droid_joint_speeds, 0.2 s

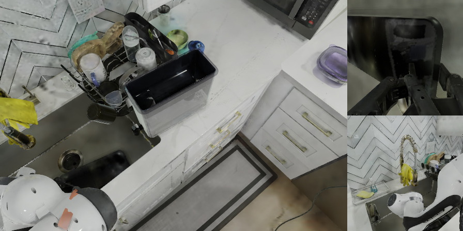R joints 34 49 33 -99 -60 113 59, 356 473 78, 32 -39 -86, -57 65 -50, 35. Camera 253 -13 1118, 44 7 -89, 16 -99 0

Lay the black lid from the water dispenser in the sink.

[0.03, 0.07, -0.02, 0.05, -0.01, 0.01, 0.01, 0.99]
